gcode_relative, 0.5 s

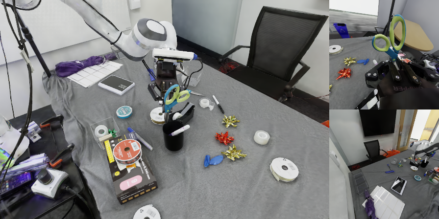R 531 -316 205, -50 -72 -48, -86 47 19, 21. Camera 272 -725 628, 39 64 -66, 82 -56 -6

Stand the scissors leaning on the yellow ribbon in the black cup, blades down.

G91 G1 X0.1 Y-0.5 Z0.5 A-0.2 B0.0 C0.2 S0.2
